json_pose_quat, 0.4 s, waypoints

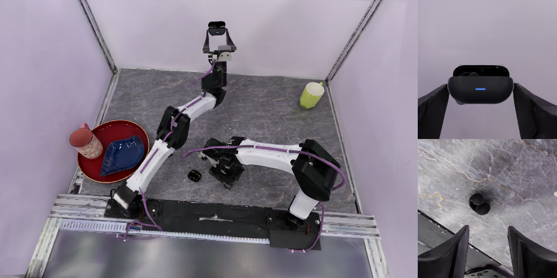R 124 -68 40, 3 5 -100, 82 -58 -1, 42. L 608 23 348, 65 10 75, 13 -99 2, 68. Camera -191 6 919, 50 3 -87, 7 -100 1
{"right": {"position": [0.124, -0.068, 0.040], "rotation": [0.018, -0.888, -0.459, -0.025], "gripper": 0.042}, "left": {"position": [0.608, 0.023, 0.348], "rotation": [0.060, -0.350, -0.031, -0.934], "gripper": 0.068}}

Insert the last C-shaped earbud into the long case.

{"right": {"position": [0.123, -0.060, 0.054], "rotation": [0.020, -0.660, -0.749, -0.042]}, "left": {"gripper": 0.027}}
